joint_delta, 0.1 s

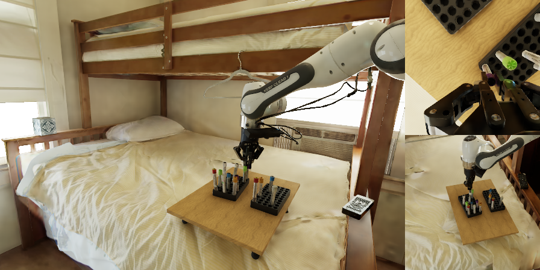R joints -22 33 11 -89 -8 122 19, 681 -159 291, 0 0 -100, 47 88 0, 16. Camera 194 599 617, 69 -69 -22, -70 -71 3

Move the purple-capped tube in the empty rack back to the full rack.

R500499500498500500500518
